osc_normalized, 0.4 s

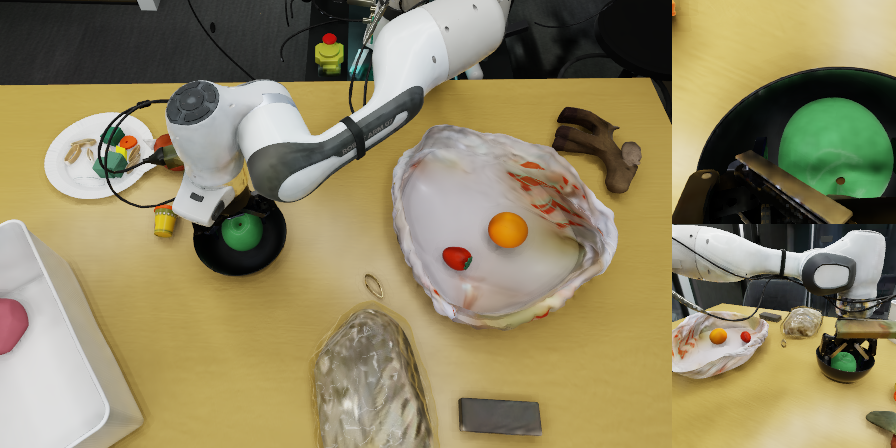R 590 -322 40, 0 0 -100, -39 92 0, 84. Camera 985 -129 818, -47 -1 -88, -3 100 0

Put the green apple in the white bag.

[-0.001, 0.000, 0.002, 0.006, -0.005, 0.009, -0.05]
